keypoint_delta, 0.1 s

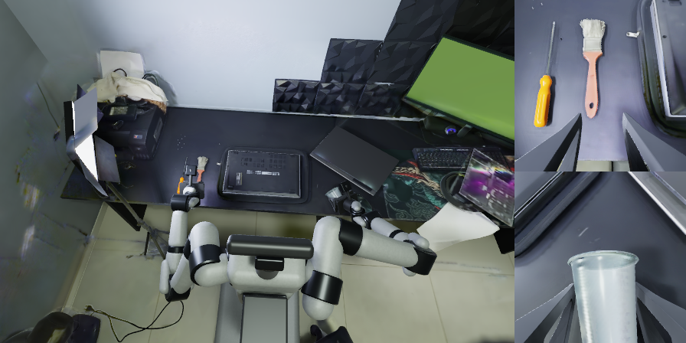R 378 1157 570, -35 64 69, 89 1 45, 59. L -256 1094 593, 4 72 70, 100 0 -5, 40. Camera 1191, 1 85 52, 100 -1 0

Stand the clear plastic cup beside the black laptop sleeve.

R501502500505500503498499499 L500500500505500500496500500
